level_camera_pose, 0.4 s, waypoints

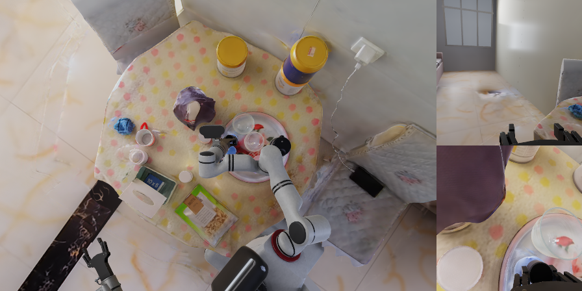R 38 1449 149, 26 90 34, 96 -28 2, 34. L -491 1321 -276, -54 28 79, 82 -5 58, 63. Camera 1534, -1 100 8, 100 1 0
R509862287526590534596472502034 L377830181446528579582495558063

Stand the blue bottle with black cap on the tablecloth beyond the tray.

R506844289523590536596472508000
